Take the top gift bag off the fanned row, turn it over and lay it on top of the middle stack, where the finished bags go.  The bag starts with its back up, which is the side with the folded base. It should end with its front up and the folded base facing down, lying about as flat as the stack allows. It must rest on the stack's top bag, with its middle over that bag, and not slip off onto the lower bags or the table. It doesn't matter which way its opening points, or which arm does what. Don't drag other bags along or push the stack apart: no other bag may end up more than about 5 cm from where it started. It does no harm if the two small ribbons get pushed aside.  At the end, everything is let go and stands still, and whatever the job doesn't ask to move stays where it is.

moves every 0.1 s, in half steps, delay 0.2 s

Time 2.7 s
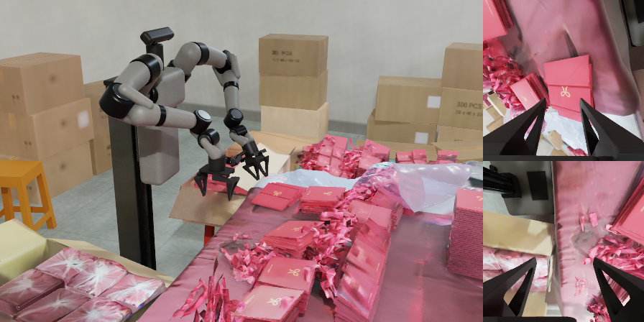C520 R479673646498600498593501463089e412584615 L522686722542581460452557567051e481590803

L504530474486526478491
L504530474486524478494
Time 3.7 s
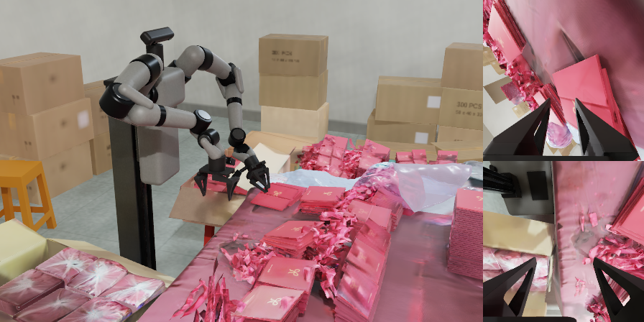C520 R479673646498600498593501463089e412584615 L524697717547566441482572567039e485601799

L502508494e496516504
L500508494e494518506
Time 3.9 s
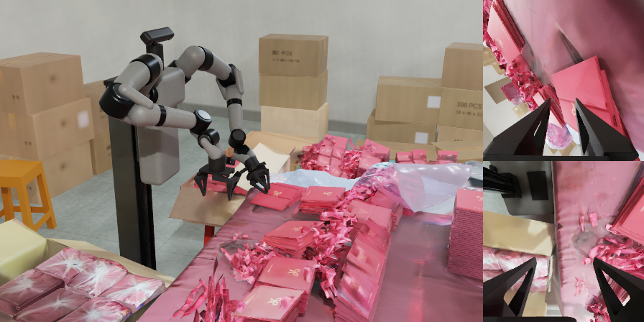C520 R479673646498600498593501463089e412584615 L525698717547566441482572567039e485603799

L496510500
L494508502
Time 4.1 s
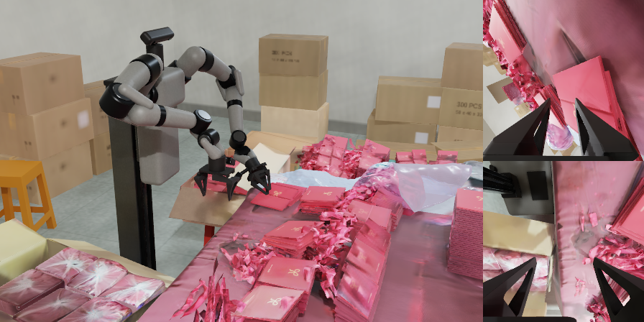C520 R479673646498600498593501463089e412584615 L526698716548564440484574565039e485604799

L496504502
hold
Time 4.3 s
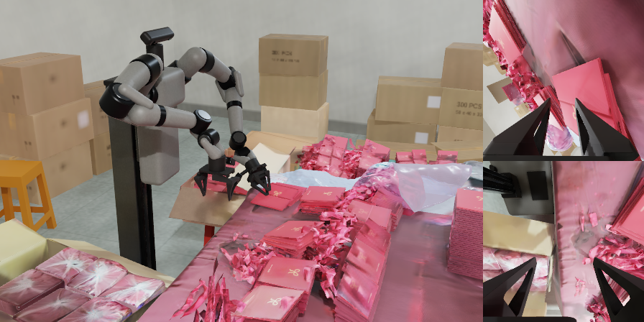C520 R479673646498600498593501463089e412584615 L525699716547564440483574566039e485605799

hold
L498506502502500500500
L496510504504502500500
L498510502506502500500
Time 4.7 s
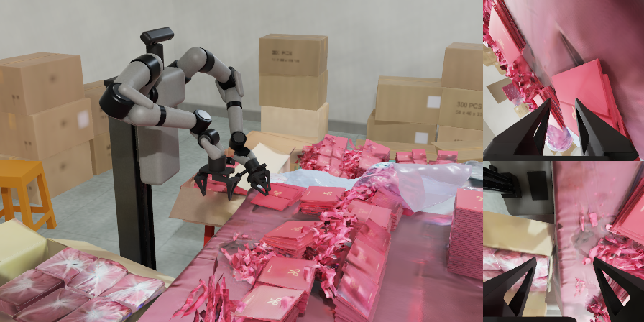C520 R479673646498600498593501463089e412584615 L525700716547565440483573566039e485605799

L500510504
L498508504
